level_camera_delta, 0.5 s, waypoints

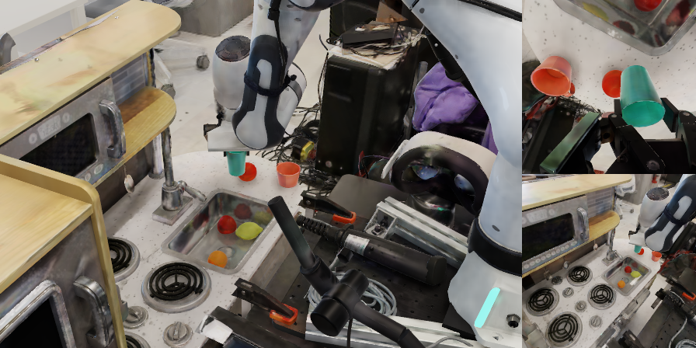R -57 752 1190, -3 91 41, -100 0 -7, 49. Camera 856, 0 57 83, 100 0 0

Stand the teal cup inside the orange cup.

R612481522500509499460
